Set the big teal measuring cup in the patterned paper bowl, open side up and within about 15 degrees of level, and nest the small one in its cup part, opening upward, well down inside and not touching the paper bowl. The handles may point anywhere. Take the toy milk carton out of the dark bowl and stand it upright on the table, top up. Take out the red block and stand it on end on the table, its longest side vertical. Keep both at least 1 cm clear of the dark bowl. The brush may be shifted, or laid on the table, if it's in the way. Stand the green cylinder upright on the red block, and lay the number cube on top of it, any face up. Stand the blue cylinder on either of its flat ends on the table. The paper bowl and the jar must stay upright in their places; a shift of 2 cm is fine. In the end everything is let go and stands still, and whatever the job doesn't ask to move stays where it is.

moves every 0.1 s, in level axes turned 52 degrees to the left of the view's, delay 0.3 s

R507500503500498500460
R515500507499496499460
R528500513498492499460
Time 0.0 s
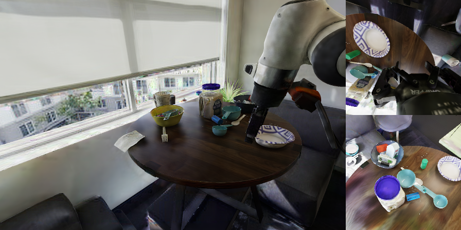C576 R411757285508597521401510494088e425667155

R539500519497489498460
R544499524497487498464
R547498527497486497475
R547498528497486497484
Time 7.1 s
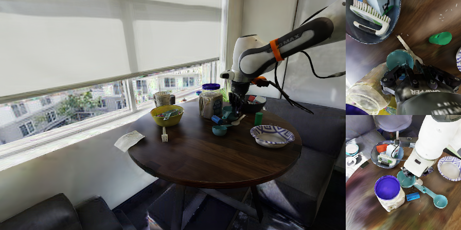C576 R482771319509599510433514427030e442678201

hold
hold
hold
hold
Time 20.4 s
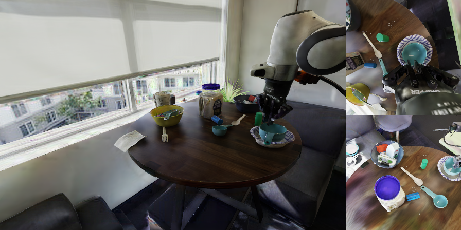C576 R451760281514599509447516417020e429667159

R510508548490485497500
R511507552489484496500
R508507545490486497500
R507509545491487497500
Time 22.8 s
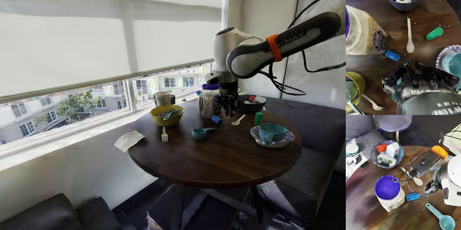C576 R462764319526597499487502401020e436678202

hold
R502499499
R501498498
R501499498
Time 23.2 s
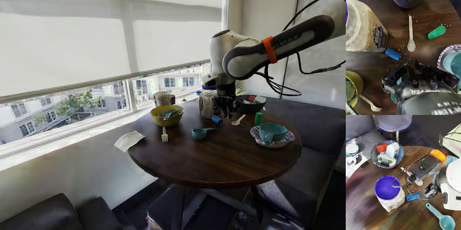C576 R461766320525597497489500401020e436679204

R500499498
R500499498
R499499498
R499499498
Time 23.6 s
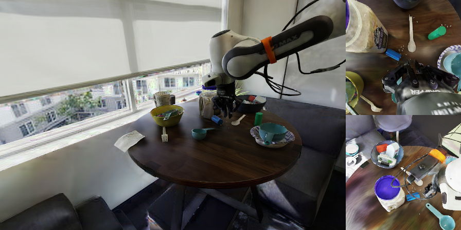C576 R462765321526597497489500401020e436679205

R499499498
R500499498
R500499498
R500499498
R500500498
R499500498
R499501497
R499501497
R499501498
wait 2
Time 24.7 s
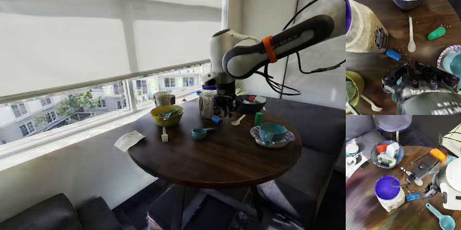C576 R462765321526597497489500401020e436679204

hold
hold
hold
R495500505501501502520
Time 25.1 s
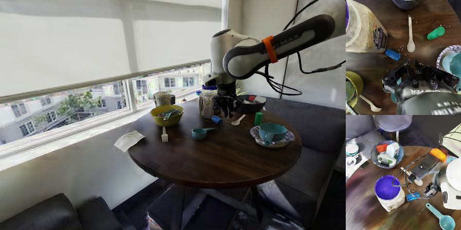C576 R462765320526597497489500401020e436679204

R490500508501501504520
R478499518501501509518
R469498525502502513509
R470498528502501513500
R473500529501501512500
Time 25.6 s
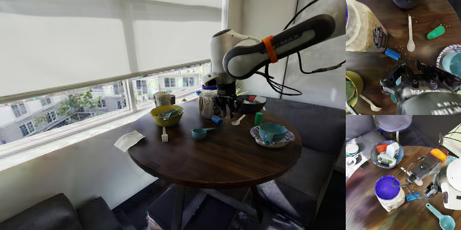C576 R460765320524597497488500401036e436679204

R477502528500501511500
R480503527499501511500
R483503525499500510500
R486503523499500509500
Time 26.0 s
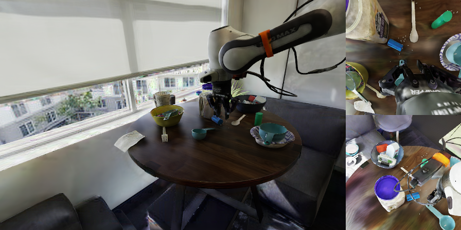C576 R452764324515599499487501401040e436680206

R489503520500500508500
R490502518500500507500
R491502516499500507500
R491502515499500507500
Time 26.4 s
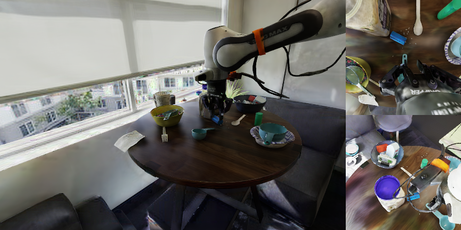C576 R447764329508600500486501401040e436682209

R491502516499500507500
R493502514499500506500
R496503512499500505500
R497503511499500504500
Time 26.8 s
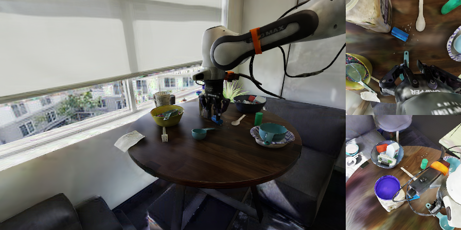C576 R444764331504600500486501401040e436684211

R498503510499500504500
R498502509499500503500
R499502508499500503500
R500501509
